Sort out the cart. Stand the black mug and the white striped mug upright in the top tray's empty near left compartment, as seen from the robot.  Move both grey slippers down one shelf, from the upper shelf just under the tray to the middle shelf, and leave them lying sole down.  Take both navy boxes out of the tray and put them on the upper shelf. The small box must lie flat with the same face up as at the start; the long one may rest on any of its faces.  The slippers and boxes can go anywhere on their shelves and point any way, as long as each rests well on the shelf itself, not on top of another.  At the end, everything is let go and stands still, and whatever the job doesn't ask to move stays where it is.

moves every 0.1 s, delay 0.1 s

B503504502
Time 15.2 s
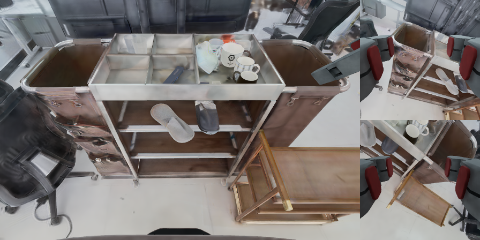C550 R598558342499582557580466549104e617529289 L376557312499535594594468513104e361561173 E500550

R497499500 L502500501 B505508505
R497499500 L502500501 B507513506
B509516507
B510517508
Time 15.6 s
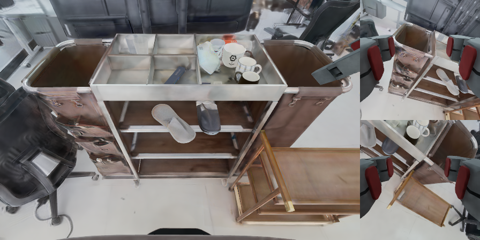C550 R599559341499582557581466549106e618530288 L376558311499535594594468513105e361562173 E500550

B510517508
B510516508
B510516508
B510516509
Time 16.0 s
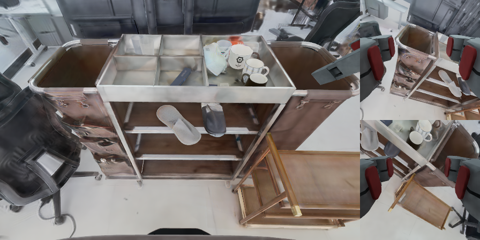C551 R595560341500582557581466548106e614531288 L372559313500535594594468512105e356564175 E500550

B510516509
B510516509
B510516508
B510517508
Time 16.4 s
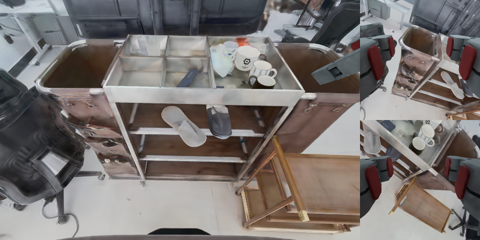C551 R599557342499582557581466549106e618528289 L376556313499535594594468513105e361560175 E500550

B510517508
B510517508
B510516509
B511516508
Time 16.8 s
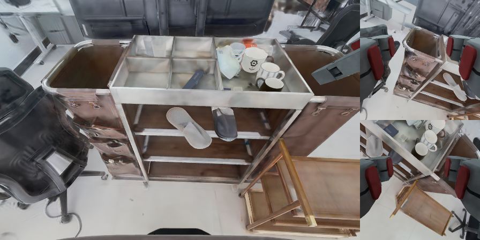C551 R598559345499582557580466550106e618530292 L376558313498535594594468514105e363562175 E500550

B510516508
B510516508
B510517508
B510517509
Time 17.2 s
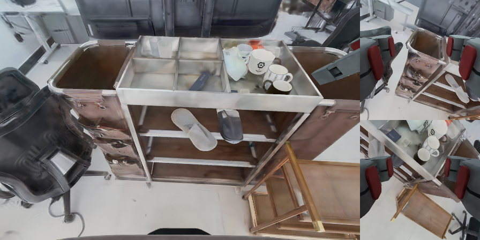C550 R598559345499582557581466549106e617530292 L376559317500535594594468512105e360563178 E500550

B510517509
B511516509
B510516508
B510516508
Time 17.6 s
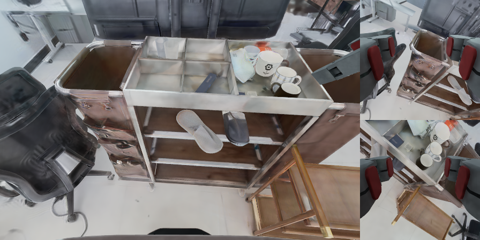C550 R597557348499582557581466549106e616528294 L375556319499535594594468513105e359561180 E500550

B510516508
B510516508
B510516509
B510517509
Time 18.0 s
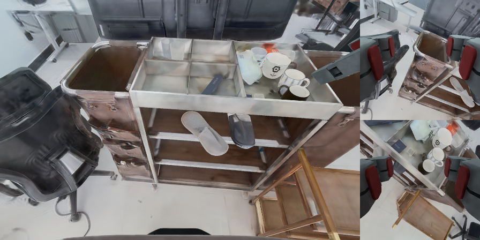C550 R596558348499582557580466549106e615529295 L374557318499535594594468513105e359562180 E500550

B510517508
B511517508
B511516508
B511516508
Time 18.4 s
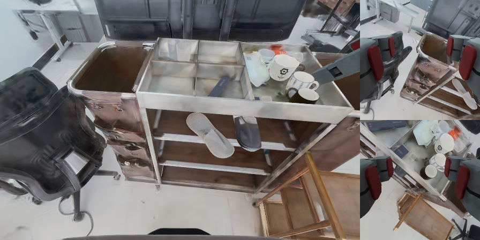C551 R596559344499582557581466549106e615530291 L374558316500535594594468512105e358562177 E500550

B510516509
B510516509
B510516508
B510516508
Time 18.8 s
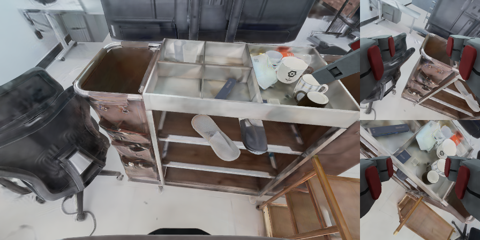C550 R596557343499582557580466549106e615528290 L374556312499535594594468513105e360561174 E500550

B510517508
B510517508
B510517508
B510516509
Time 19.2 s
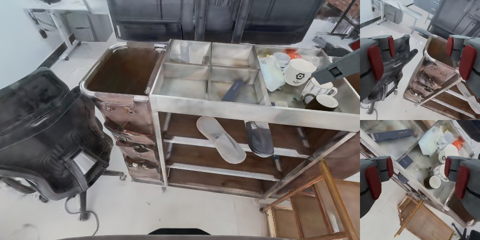C550 R597558345499582557581466549106e615530292 L374558316500535594594468512105e359562178 E500550

B510516509
B510516509
B510516508
B510516508
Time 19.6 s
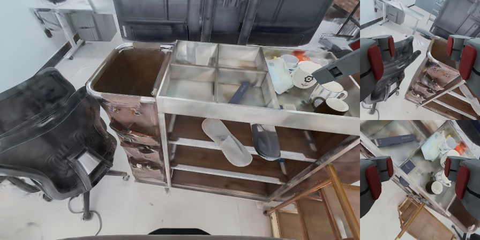C550 R599558344500582557581466548106e618530290 L377558318501535594594468511105e360562180 E500550

B511516508
B511516508
B511516509
B510517509
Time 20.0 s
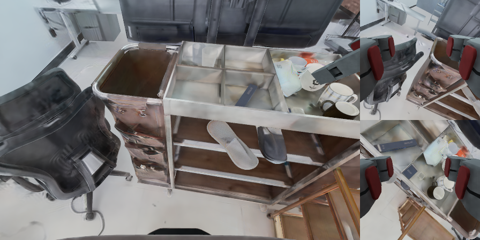C550 R594560346499582557580466550106e614531293 L372559315498535594594468514105e358564176 E500550

B510517508
B510517508
B510516508
B510516508
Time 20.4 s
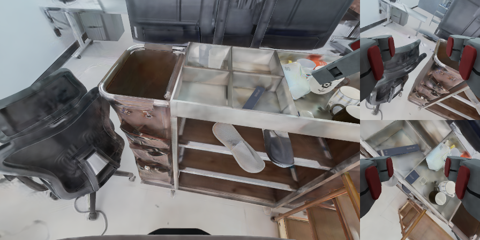C551 R597559346499582557580466549106e616530293 L375558315499535594594468513105e361563176 E500550

B510516508
B510516509
B510516509
B510516509
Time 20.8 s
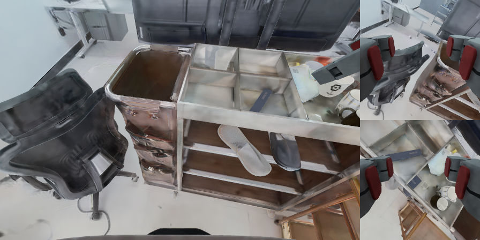C550 R599558345499582557580466550106e619529292 L377557314498535594594468514105e363561175 E500550

B510516508
B511516508
B511516508
B511516508
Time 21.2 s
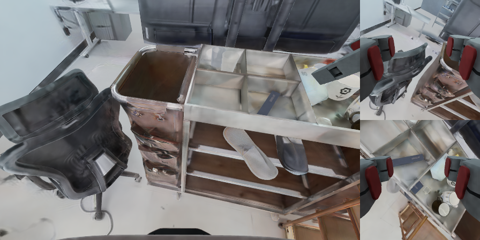C550 R595561346499582557581466549106e614533292 L372561316499535594594468513105e357565178 E500550

B510516509
B510516508
B510516508
B510516508
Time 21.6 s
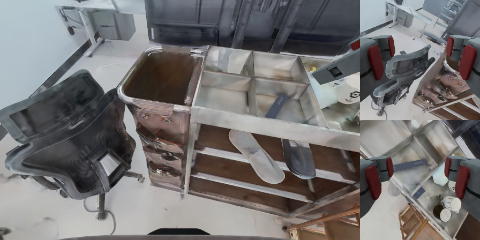C550 R601559348499582557580466549106e620531295 L378559318499535594594468513105e363563180 E500550

B510516509
B510517509
B510517509
B511517508
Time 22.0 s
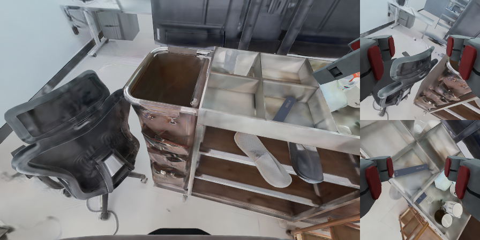C550 R596558344499582557581466549106e615529291 L374557315499535594594468512105e358561177 E500550

B511516508
B511516508
B510516508
B510516508
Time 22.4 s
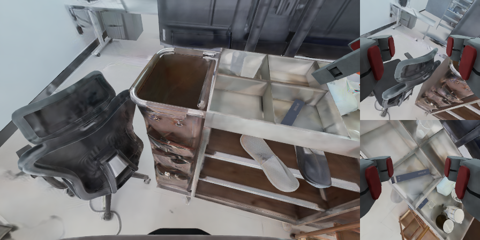C550 R598558347499582557580466549106e618529294 L376557317499535594594468513105e362562178 E500550

B510516509
B510516509
B510516509
B508512506
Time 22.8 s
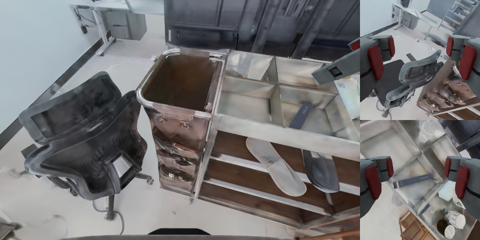C550 R595558352499582557580466550106e615530298 L373558320498535594594468514105e360562182 E500550

B506507504
hold
hold
hold
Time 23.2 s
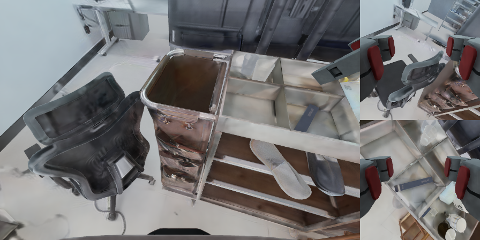C551 R599559344499582557580466549106e618530291 L376558314499535594594468513105e362563176 E494549

E275473
E275473
E320490
E391499
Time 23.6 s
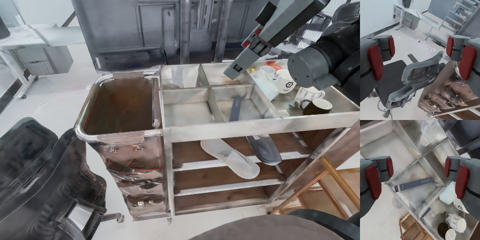C546 R546555372477582553555466576106e585527331 L353555258463535586581468548105e393559125 E474545

E462500
E494500
hold
hold
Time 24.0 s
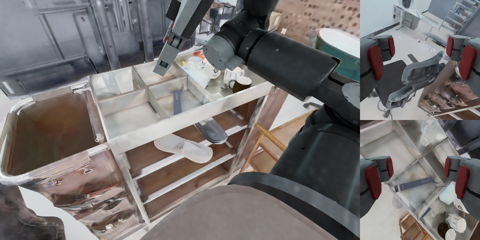C545 R493558380459582540522466592106e544529356 L357557202433535566557468575105e444561094 E455545

R499500500499501501500e501500500
R497500500497502503500e502501501
R493499499493504505500e503501502
R489498499489508508500e505501503
R486496500486510511500e507502504
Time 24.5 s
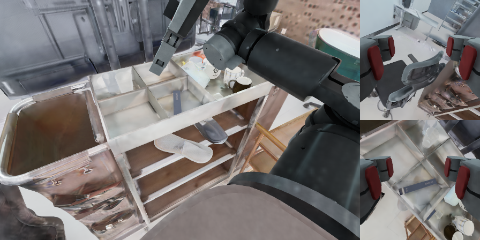C545 R490557380456582536528475593106e545529357 L357557202433535566557468575105e444561094 E455545

R483493501483512513500e508503505
R481490504479515515500e509503505
R479485507477517518500e511504506
R478480512474518520500e512505506
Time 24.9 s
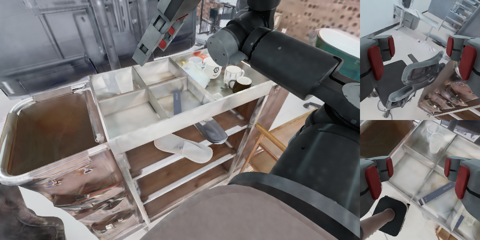C545 R481552381441578522551515585106e549530359 L357557202433535566557468575105e444561094 E455545

R477475519471520521500e513504506
R479471526469522522500e515504506
R483467534466522523500e516505506
R487464544463523525500e516505506
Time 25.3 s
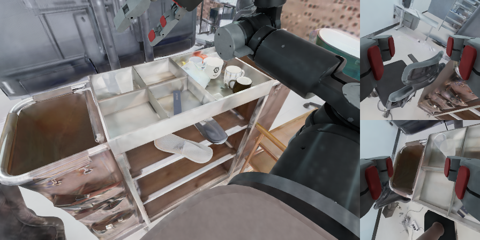C545 R472542389424564511559561552106e555532361 L357557202433535566557468575105e444561094 E455545

R493462553462524526500e517507506
R501463563460524527500e517507505
R509466572458524528500e518507505
R518472578456523529500e519507504
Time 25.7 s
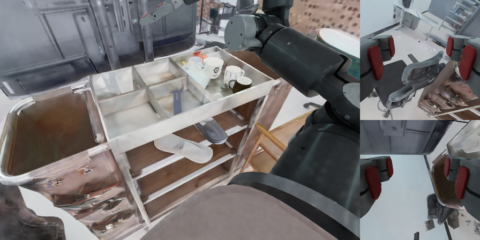C545 R469525414407535512533593485106e562535363 L357557202433535566557468575105e444561094 E455545

R527479584455522530500e519506503
R535490586455521530500e519506503
R540501585455519531500e518507502
R544512582455518532500e518507501
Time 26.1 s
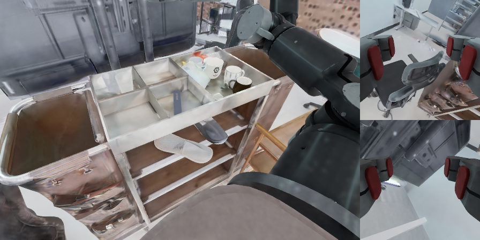C545 R484517455406501534472554420106e571538365 L357557202433535566557468575105e444561094 E455545

R547520577455516533500e518507501
R545528570457514534500e521506501
R541538560458512534500e519508500
R537543552460511534500e517506499
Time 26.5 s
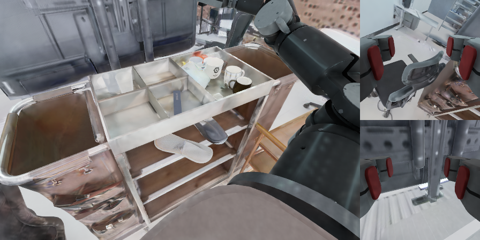C545 R503528486420487559446473420106e578541365 L357557202433535566557468575105e444561094 E455545

R530545542462510533500e515504498
R521547531463508533500e514503497
R513544522466507533500e514505497
R507534515469506532500e516505496
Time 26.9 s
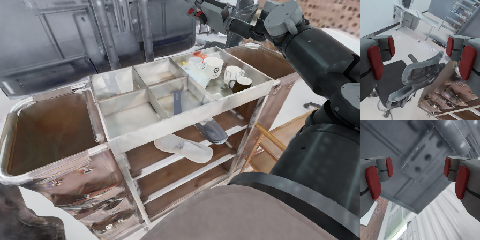C545 R512547500434488574464419455106e584543365 L357557202433535566557468575105e444561094 E455545

R499525507471505532500e516505496
R494516501474504531500e515504497
R489509495477502530500e513504497
R490504493479503527500e512503497
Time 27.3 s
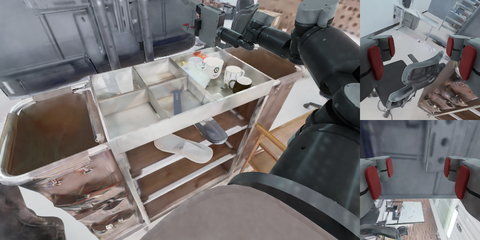C545 R511557503446493584513401501106e591545363 L357557202433535566557468575105e444561094 E455545

R489497490482503525500e512502497
R492489490484502524500e511502497
R492483488486501524500e510501497
R494479488488502521500e510504497
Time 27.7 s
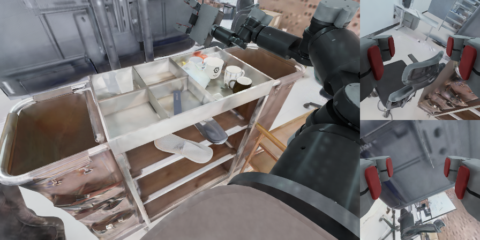C545 R506553498450495587549416524106e595545362 L357557202433535566557468575105e444561094 E455545

R494474486490501520500e509500497
R499476488492502517500e508500497
R500475488494501515500e507500497
R501477489494501514500e507500497
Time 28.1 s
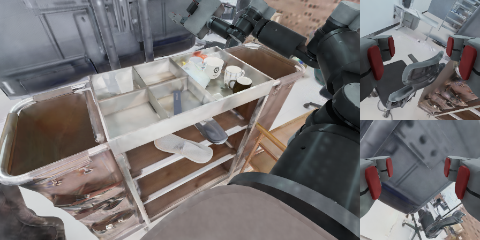C545 R505543493453495588569436533106e599546361 L357557202433535566557468575105e444561094 E455545

R502480490495501512500e506500498
R503481491497500509500e505500498
R503484493498501507500e504500498
R503490496498501506500e502500499
